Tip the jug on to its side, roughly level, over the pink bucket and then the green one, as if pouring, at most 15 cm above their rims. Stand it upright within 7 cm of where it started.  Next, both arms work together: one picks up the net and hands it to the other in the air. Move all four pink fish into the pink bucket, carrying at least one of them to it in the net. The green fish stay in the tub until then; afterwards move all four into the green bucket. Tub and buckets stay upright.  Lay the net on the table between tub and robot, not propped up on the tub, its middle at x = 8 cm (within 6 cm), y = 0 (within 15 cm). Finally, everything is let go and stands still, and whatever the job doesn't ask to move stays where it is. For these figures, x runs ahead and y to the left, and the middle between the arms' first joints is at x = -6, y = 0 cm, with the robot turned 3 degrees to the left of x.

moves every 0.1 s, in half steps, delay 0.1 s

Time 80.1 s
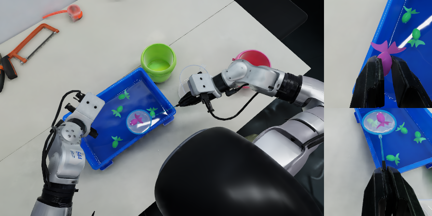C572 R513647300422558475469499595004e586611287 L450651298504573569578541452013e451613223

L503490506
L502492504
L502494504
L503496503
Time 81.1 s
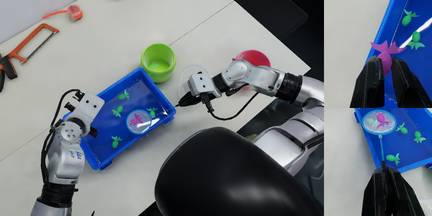C572 R513647300422558475469499595004e586611287 L451650298506572569578540452013e451613223

L567500477490528491500
L576500472488532489500
L560502476491528492500
L562502476490528491500
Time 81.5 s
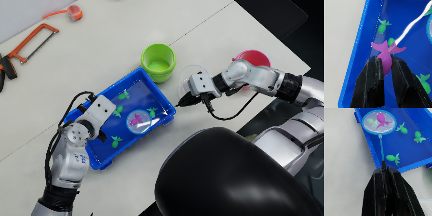C572 R513647300422558475469499595004e586611287 L461650295520574564572533439013e451612222

L567502474490530491500
L562502476490526491500
L554504479491522492500
L546506482493518493500
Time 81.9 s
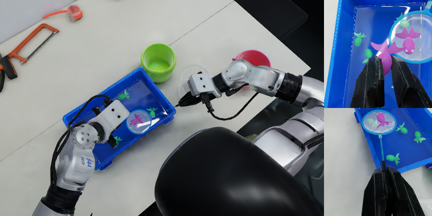C572 R513647300422558475469499595004e586611287 L472650291534576555562526426013e451611222

L540508482494516495500
L532506486496512496500
L526510489497510497500
L519514491496506499500
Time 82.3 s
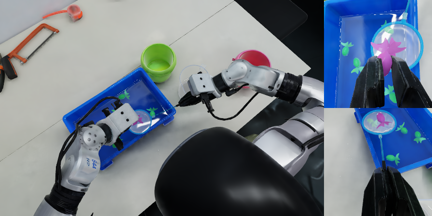C572 R513647300422558475469499595004e586611287 L478650289541576551556522421013e451612222

L515516492
L514516494
L510514492497500500500
L508514494
